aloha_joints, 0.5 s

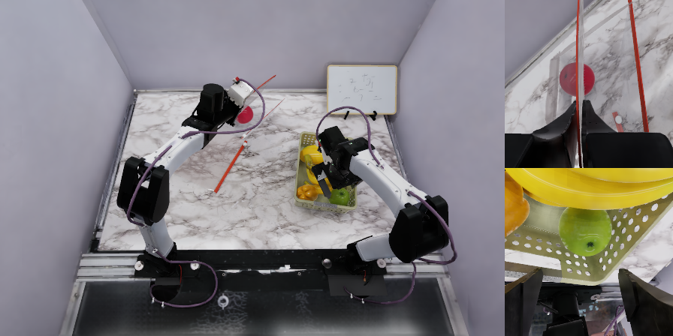R joints 20 81 62 -64 13 -1, 222 -262 116, 17 -17 -97, 32 -92 22, 83. L joints -23 103 79 2 12 19, 488 74 210, 76 -55 -36, -64 -73 -24, 2. Camera -163 41 951, 49 -1 -87, -1 -100 1
[-0.407, 1.793, 1.380, 0.039, 0.213, 0.335, 0.02, 0.344, 1.414, 1.085, -1.122, 0.222, -0.015, 0.90]

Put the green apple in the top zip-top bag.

[-0.407, 1.793, 1.380, 0.039, 0.213, 0.335, 0.00, 0.280, 1.332, 0.823, -0.778, 0.172, -0.229, 0.91]
